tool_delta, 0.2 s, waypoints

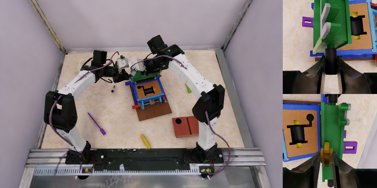R 5 728 551, -57 80 21, -24 -41 88, 19. L -101 782 560, 84 47 26, 24 10 -97, 19. Camera 945, -3 87 49, 100 3 0

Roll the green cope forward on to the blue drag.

R495499512500500500481 L500500500501499499499
